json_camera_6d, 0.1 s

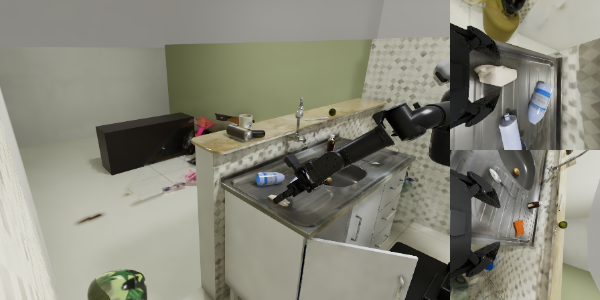R 1086 -104 1718, -67 36 64, 57 -30 76, 92. L 252 231 1210, -41 54 73, 76 -23 60, 89. Camera 1346, 0 -93 -36
{"right": {"position": [1.086, -0.104, 1.718], "rotation": [-0.470, -0.882, 0.006, 0.571, -0.299, 0.765], "gripper": 0.092}, "left": {"position": [0.252, 0.231, 1.210], "rotation": [-0.493, -0.809, 0.319, 0.765, -0.229, 0.602], "gripper": 0.089}}

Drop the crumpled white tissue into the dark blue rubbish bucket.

{"right": {"position": [1.086, -0.104, 1.718], "rotation": [-0.470, -0.882, 0.006, 0.571, -0.299, 0.765], "gripper": 0.092}, "left": {"position": [0.252, 0.234, 1.213], "rotation": [-0.490, -0.810, 0.323, 0.769, -0.227, 0.598], "gripper": 0.088}}
